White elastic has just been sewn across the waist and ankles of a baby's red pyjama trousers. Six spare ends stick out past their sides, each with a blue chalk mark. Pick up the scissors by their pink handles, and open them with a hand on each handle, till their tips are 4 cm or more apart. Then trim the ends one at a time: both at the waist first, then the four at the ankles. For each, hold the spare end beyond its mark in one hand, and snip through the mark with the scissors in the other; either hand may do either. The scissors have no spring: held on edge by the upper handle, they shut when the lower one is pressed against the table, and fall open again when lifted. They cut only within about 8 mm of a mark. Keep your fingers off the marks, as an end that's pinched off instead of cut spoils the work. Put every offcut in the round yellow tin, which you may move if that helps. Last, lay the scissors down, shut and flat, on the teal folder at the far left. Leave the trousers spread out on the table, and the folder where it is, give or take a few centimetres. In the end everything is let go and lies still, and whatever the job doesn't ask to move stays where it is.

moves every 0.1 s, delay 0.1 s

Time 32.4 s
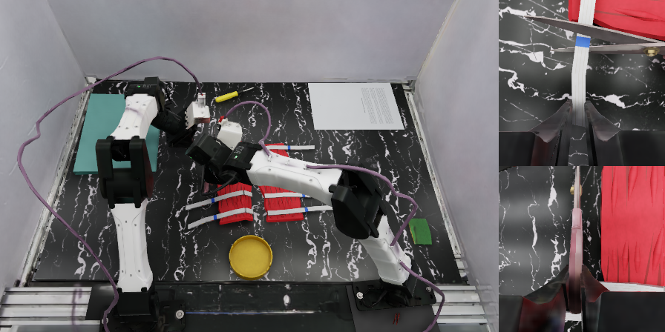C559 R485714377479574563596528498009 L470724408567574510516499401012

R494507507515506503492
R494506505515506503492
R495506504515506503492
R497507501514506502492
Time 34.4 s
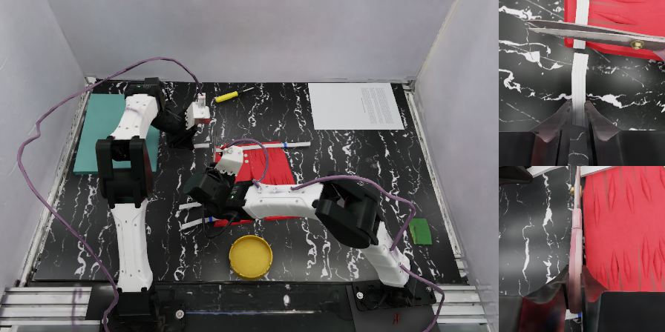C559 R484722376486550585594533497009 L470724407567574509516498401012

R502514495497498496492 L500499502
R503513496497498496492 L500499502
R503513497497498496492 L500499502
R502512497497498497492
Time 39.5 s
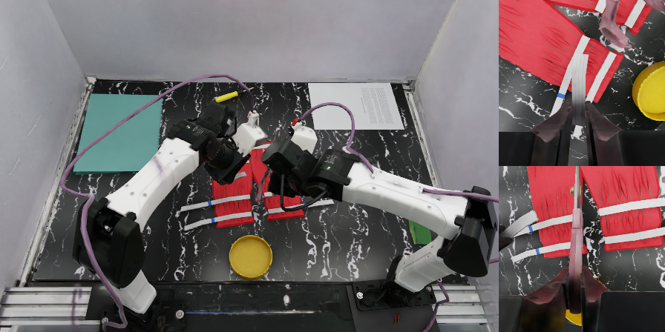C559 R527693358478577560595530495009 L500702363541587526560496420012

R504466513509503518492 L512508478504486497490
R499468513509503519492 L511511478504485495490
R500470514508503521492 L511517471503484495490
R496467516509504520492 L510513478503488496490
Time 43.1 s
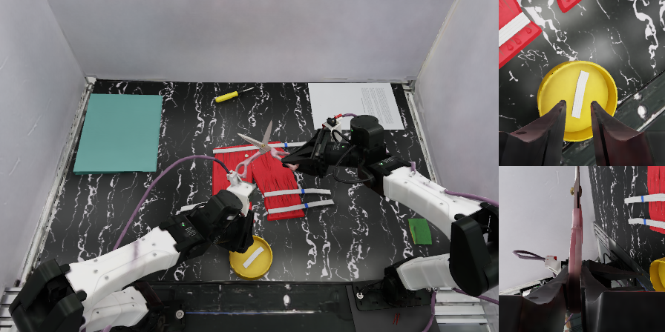C559 R532684369410532531527594482009 L509715334554573542582466453024

R505469514514504508492 L506479517490489477500
R503469512514503508492 L506480518491489475500
R502469510514503508492 L506483518491489474500
R500468508514502508492 L504484518491490473500
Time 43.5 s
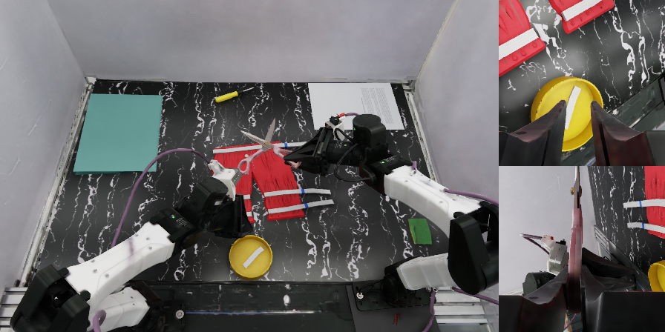C559 R533685371411532533527594481009 L508712341561565545579445473024

R500468506514501508492 L503482520492491472500
R500467506514501508492 L502479521494492471500
R499467505514501508492 L501479521495493471500
R499468504513501507492 L499478519495493471500
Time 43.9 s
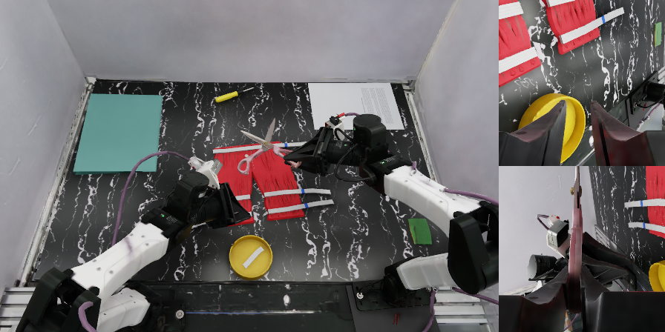C559 R533684371411531533526595481009 L506710347567554550568428487024

R498470503513500507492 L496475519497494470500
R498470503513500507492 L494472517498494470505
R498470502513500507492 L491470516499495470505
R498470502513500507492 L490466513500496469511
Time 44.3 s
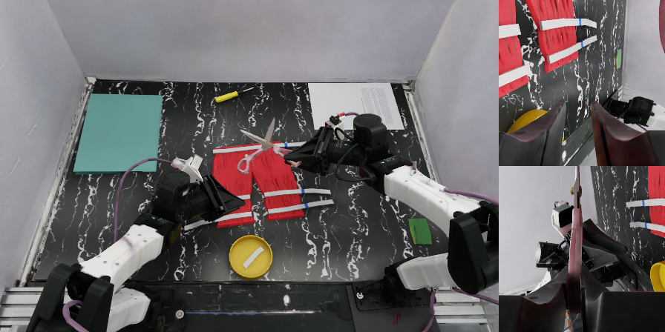C559 R533684371410530532525595481009 L502707354572540557548412499027

R498470502513500507492 L488464511501497469508
R498470502514500507492 L487461507501498469514
R498470502514500506492 L487459504502499470509
R498470503514501506492 L488457501502500471516
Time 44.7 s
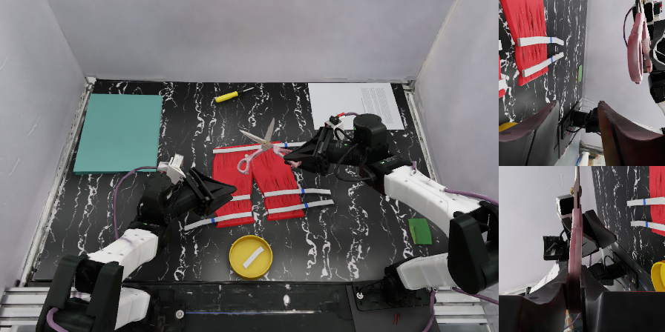C559 R533684371410530532525595481009 L497701359575521563522403506041

R498470502513501506492 L489457499502501472510
R498470502513501506492 L492459498502502475514
R498474503512501506492 L495461497502503477508
R498481504510501504492 L503466500503503481505
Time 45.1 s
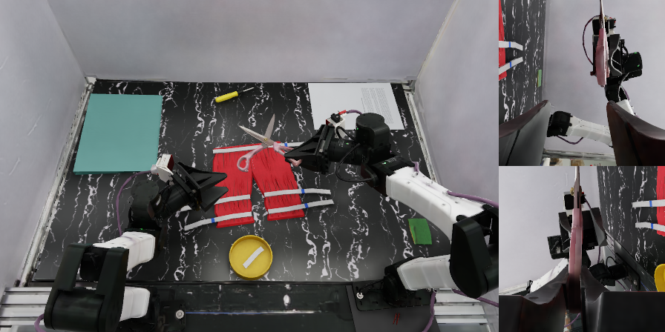C559 R533680370409526533523596486009 L493693361575502566496400508058

R498489505507501503492 L509472503503504484500
R499495504504501501492 L517479509503503490494
R499498503 L521481514503502494494
R500501502 L519478516505500497500
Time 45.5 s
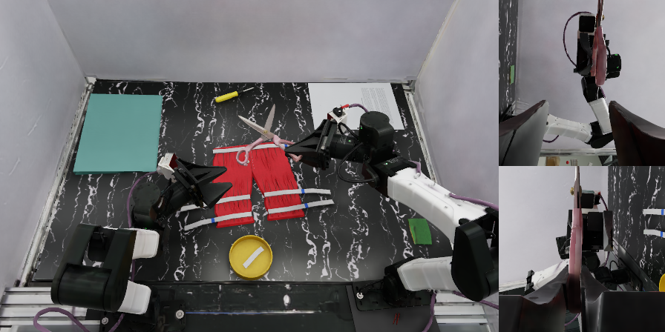C559 R532676371409520535519598493009 L496689362576494564482402511058

R500502502 L516479518506499498494
R500502501 L513485517505498499494
R500502500 L512491516503498499500
R499502500 L510491514503499500500
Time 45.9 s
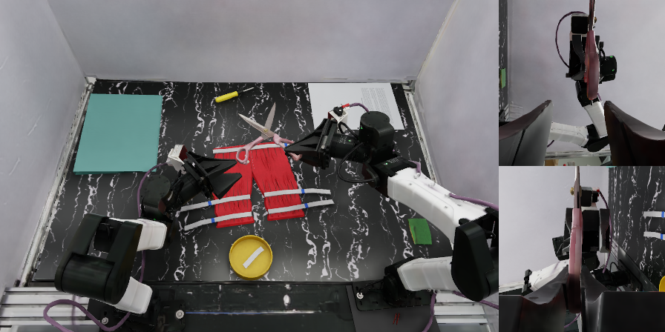C559 R532676371409520536519598493009 L502686366576491564481402509050

R499502500 L509490512503499500500
R500502500 L507489510504499500500
R500502500 L508492509503499500500
R500502500 L508494509
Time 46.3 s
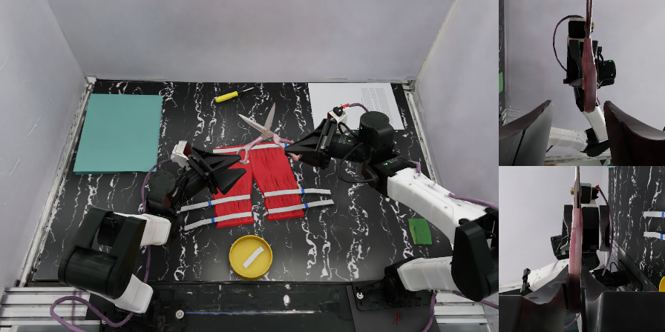C559 R532676371409520536519598493009 L504684368576490564480402508050

L509494510
L507492509
L505493508
L503494506
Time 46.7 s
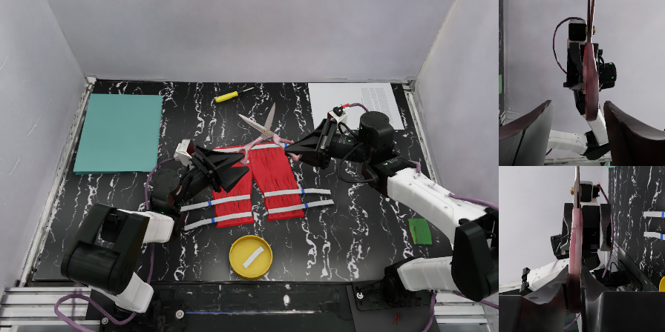C559 R532676371409520536519598493009 L505684369576490565480402508050

L503495505
L503495504
L503495504
L502496503
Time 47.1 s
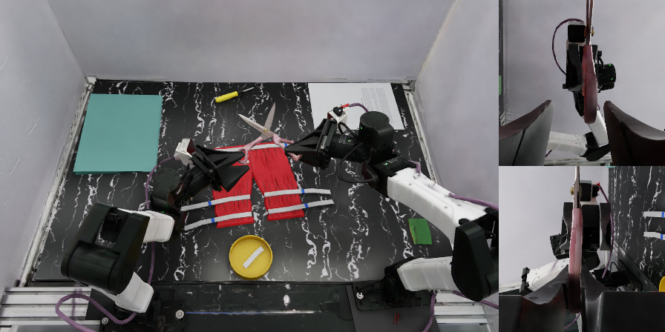C559 R532676371409520536519598493009 L506684370575489565479402508050

L501498502
hold
hold
hold
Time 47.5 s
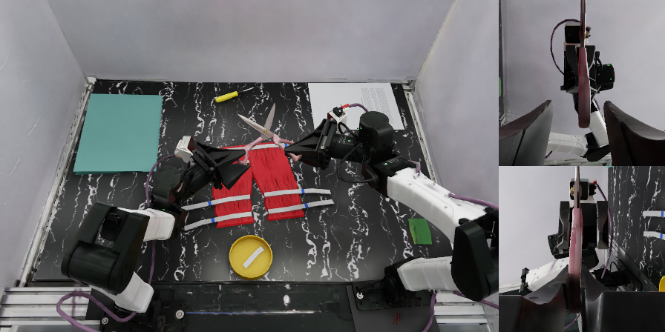C559 R532676371409521536519598493009 L506683371575489565480402506050

hold
hold
L501498499500500500487
L502497499500499500487
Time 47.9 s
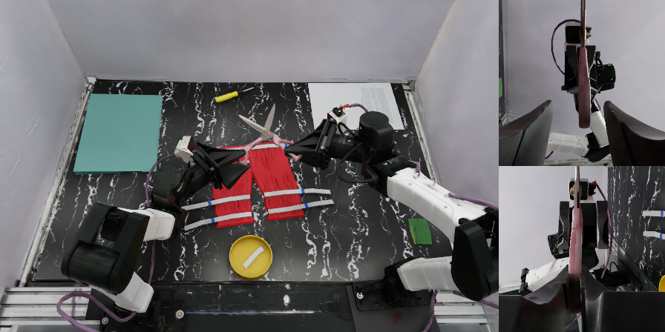C559 R532676371409521536519598493009 L506683371575489565480402506046

L503496498499498500484
L502494498500498500493
L500493498501498499495
L499492499
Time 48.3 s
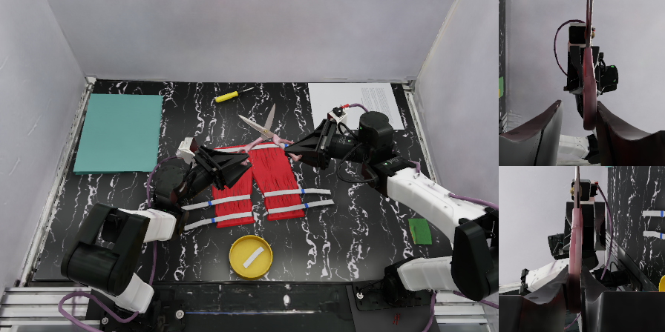C559 R532676371409521536519598493009 L507684370575491565481402508031

L499493499
L499493498
L499493498
L499494497
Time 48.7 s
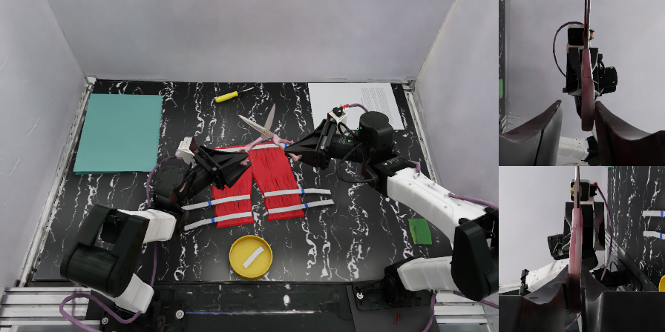C559 R532676371409521536519598493009 L507683371574491566481402508031

L499495498
L500498498
hold
hold
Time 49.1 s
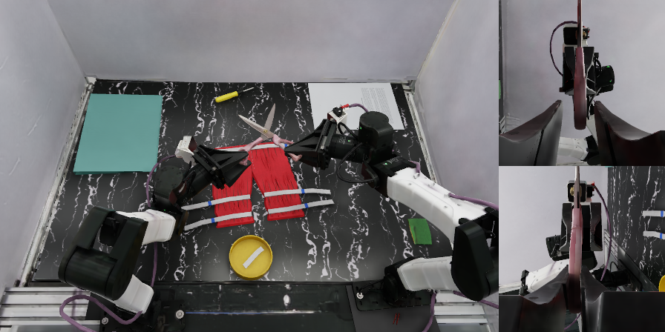C559 R532676371409521536519598493009 L507682370574489566480402506031

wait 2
L499500499
hold
L499500499500500500495
L499500499500500500495
L499500499499500500470
L499501499499500500473
L500502499499500500484
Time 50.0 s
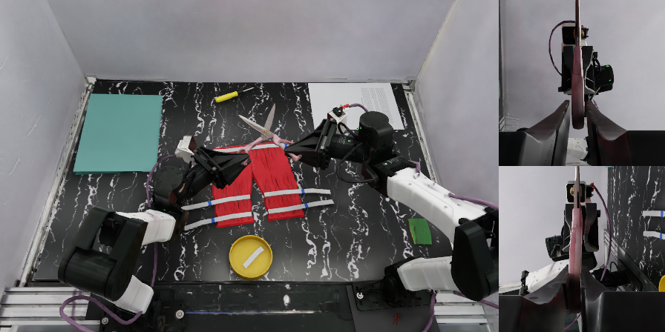C559 R532676371409521536519598493009 L507681370574489566480402506012

L500502499499500500491
L500502499499500500491
L500502500499500500491
R501500501500500500526 L500502500
R501500501500500500526
R500500500500500500523
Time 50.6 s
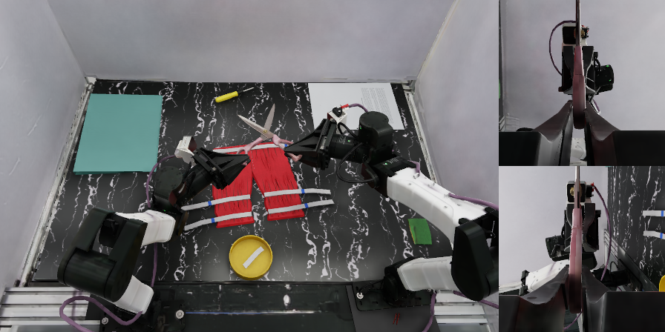C559 R532676371409521536519598493022 L507682370574489566480402506009

hold
R506499497 L500497501
R513498496 L500497501
R525495490 L500497501
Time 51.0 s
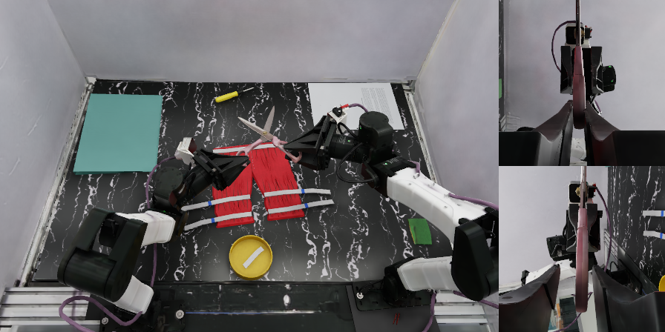C559 R532676371409521536519598493034 L507683370574490566481402507009

R535493484 L501497500
R535496485500498497500 L502501506499499505491
R528501488501496495500 L503506512498497509491
R518507497505494491500 L503511518495496516491
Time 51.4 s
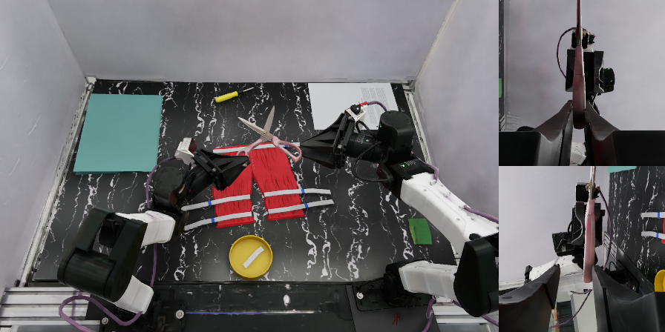C559 R542673370410519539519598497034 L507683370574492566482402509009

R513507506509493488500 L502512521495494522491
R508506515515492485500 L501510518495495526491
R507509520517492483500 L499510513494496529491
R505516523517491481500 L497512504493499530491
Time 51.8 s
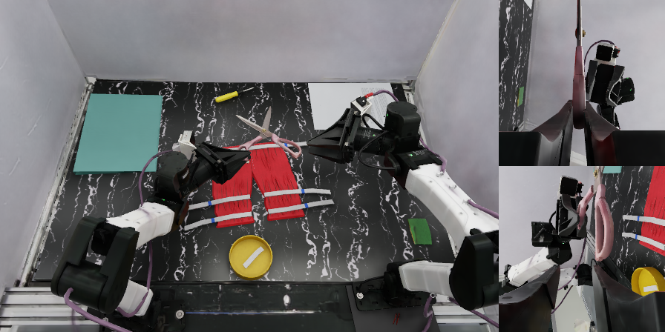C559 R546673374410524537529595509034 L507685375571508570498401513009

R505519524516491480500 L494514497491500531491
R505522527516490479500 L491515488490502532491
R505524527516490479500 L489513482490504532491
R505527526516488479500 L487512475490507532491
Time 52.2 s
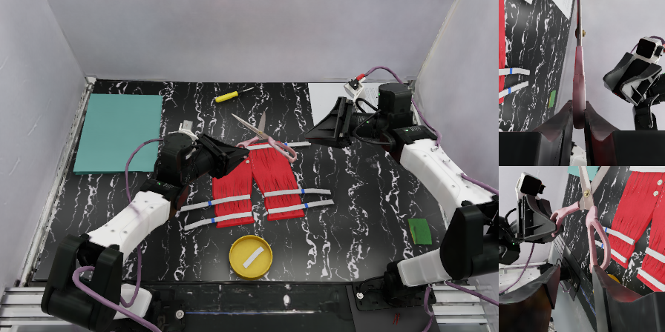C559 R546676383412533534543585529034 L505685376565531569523405520009

R505528525515487479500 L485511470489508531491
R505529524515486480500 L485511465489510530491
R505529522515485480500 L485511462488512530491
R505529519514484481500 L487508463488513528491
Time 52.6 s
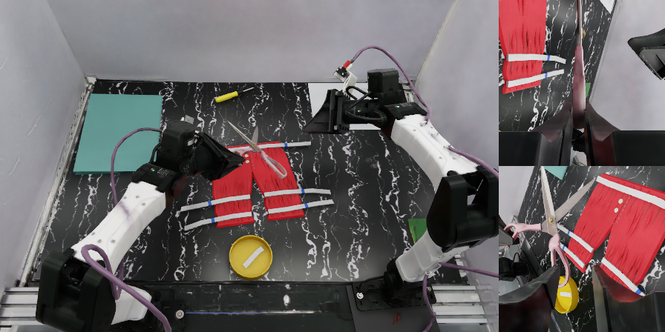C559 R547683394415543531553569549034 L502686370558553562548416526009

R505529518514482481500 L488506464488514527491
R505529517513481482500 L491503470487513525491
R506529516513480483500 L494505475486513524491
R506529513512479484500 L499504482486511522491
